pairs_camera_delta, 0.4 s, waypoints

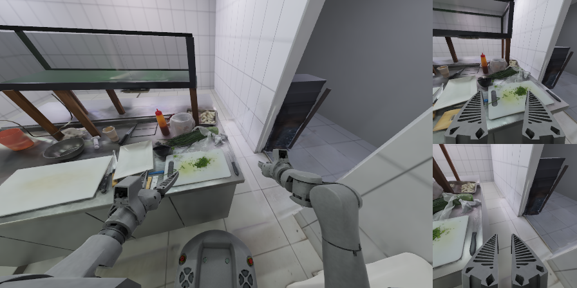R 263 108 675, 4 -4 100, 100 7 -4, 37. L -228 124 510, 3 -35 94, 100 3 -2, 119. Base. Camera 654, 2 -74 -67

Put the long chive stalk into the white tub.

R: rotation rx=+0.1 ry=-0.4 rz=+0.0 grip=+1 | L: position x=+0 y=+0 z=+1 | base forward=+7 left=+0 turn_left=-2.3
